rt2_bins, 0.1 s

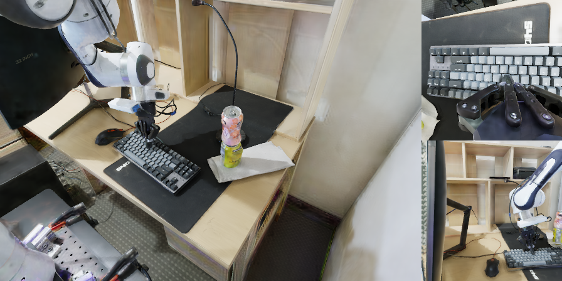R 484 104 60, -29 -20 -94, 7 97 -23, 1. Camera 96 -457 623, 62 44 -65, 58 -81 0

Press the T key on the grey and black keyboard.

0 128 132 127 128 128 128 254
